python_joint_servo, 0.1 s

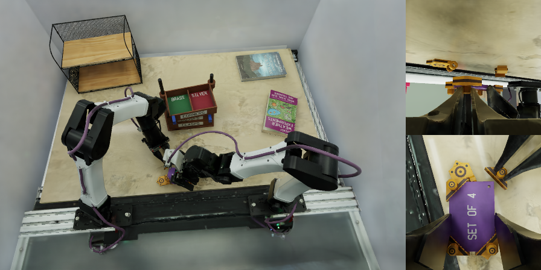R joints 69 84 32 13 -4 -5, 120 32 53, 20 74 -64, 96 -26 0, 60. L joints -30 116 75 -67 25 -55, 183 84 51, -48 -22 -85, 47 -88 -4, 11. Camera -166 -35 902, 47 -3 -88, -8 -100 -1
right.servo_j([1.199, 1.470, 0.559, 0.231, -0.072, -0.081])
right.gripper.move(0.060)
left.servo_j([-0.524, 2.033, 1.306, -1.175, 0.431, -0.962])
left.gripper.move(0.011)

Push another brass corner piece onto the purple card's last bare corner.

right.servo_j([1.199, 1.472, 0.554, 0.232, -0.076, -0.085])
right.gripper.move(0.019)
left.gripper.move(0.000)
